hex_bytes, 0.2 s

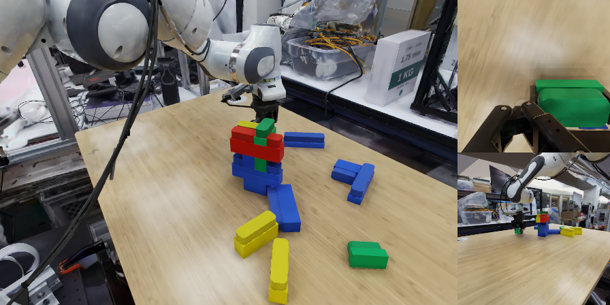R 87 470 778, 1 100 2, 55 -2 83, 63. Camera 494, -4 55 83, 100 6 0

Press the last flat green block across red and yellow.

7E879A5B48007F67E871B
